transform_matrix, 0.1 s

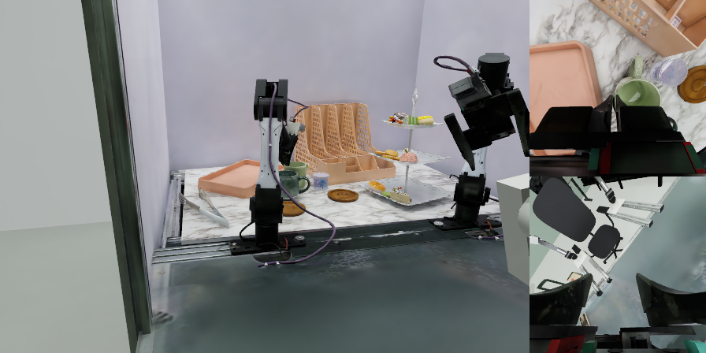R -282 -91 297, -76 56 -34, 65 61 -45, 88. L 466 126 88, 38 -45 -81, -75 -66 1, 7. Camera -875 492 478, 93 -19 -30, -20 -98 0
right matrix: 0.050 0.653 -0.756 -0.282 0.562 0.608 0.561 -0.091 0.826 -0.453 -0.336 0.297; gripper: 0.088
left matrix: 0.539 -0.750 0.382 0.466 -0.603 -0.661 -0.446 0.126 0.588 0.010 -0.809 0.088; gripper: 0.007

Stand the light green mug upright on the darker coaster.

right matrix: 0.049 0.652 -0.757 -0.282 0.561 0.609 0.561 -0.091 0.826 -0.452 -0.336 0.297
left matrix: 0.459 -0.752 0.473 0.486 -0.587 -0.657 -0.473 0.122 0.667 -0.060 -0.743 0.144; gripper: 0.000
